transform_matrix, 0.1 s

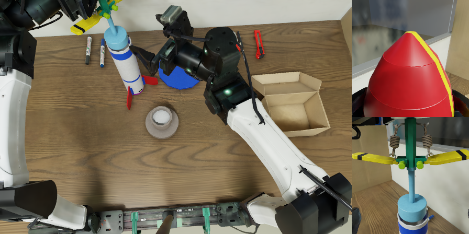R 414 17 407, 60 80 0, 80 -60 0, 97. L 484 115 512, 63 -77 0, -77 -63 1, 68. Camera 54 -25 835, 34 -2 -94, -7 -100 0
right matrix: -0.001 0.803 0.596 0.414 -0.001 -0.596 0.803 0.017 1.000 0.000 0.002 0.407; gripper: 0.097
left matrix: 0.006 -0.773 0.634 0.484 0.005 -0.634 -0.773 0.115 1.000 0.008 0.000 0.512; gripper: 0.068

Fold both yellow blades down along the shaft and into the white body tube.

right matrix: -0.002 0.804 0.595 0.414 -0.002 -0.595 0.804 0.017 1.000 0.000 0.003 0.408
left matrix: -0.003 -0.777 0.630 0.482 0.006 -0.630 -0.777 0.114 1.000 0.002 0.006 0.514; gripper: 0.027
